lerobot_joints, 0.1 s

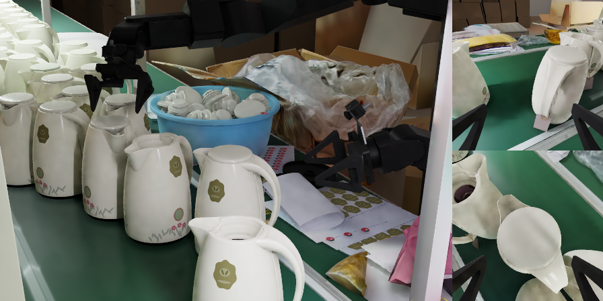R joints -63 37 46 -38 -56 59 49, 616 -315 234, 38 52 -77, 80 -61 -1, 99. L joints -8 -16 -10 120 17 -5 -33, 391 141 211, 90 -37 -25, -38 -92 2, 98. Camera 1036 1059 664, -42 -83 -35, -89 45 0
{"right_j1.pos": -63.2, "right_j2.pos": 37.1, "right_j3.pos": 46.4, "right_j4.pos": -38.4, "right_j5.pos": -56.1, "right_j6.pos": 59.3, "right_j7.pos": 48.9, "right_grip.pos": 99, "left_j1.pos": -8.0, "left_j2.pos": -15.6, "left_j3.pos": -10.0, "left_j4.pos": 119.5, "left_j5.pos": 17.1, "left_j6.pos": -4.7, "left_j7.pos": -32.6, "left_grip.pos": 98}

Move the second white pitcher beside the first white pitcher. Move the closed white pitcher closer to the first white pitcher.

{"right_j1.pos": -64.1, "right_j2.pos": 36.4, "right_j3.pos": 46.7, "right_j4.pos": -38.3, "right_j5.pos": -55.7, "right_j6.pos": 59.2, "right_j7.pos": 49.1, "right_grip.pos": 100, "left_j1.pos": -8.0, "left_j2.pos": -15.6, "left_j3.pos": -10.0, "left_j4.pos": 119.5, "left_j5.pos": 17.1, "left_j6.pos": -4.7, "left_j7.pos": -32.6, "left_grip.pos": 100}
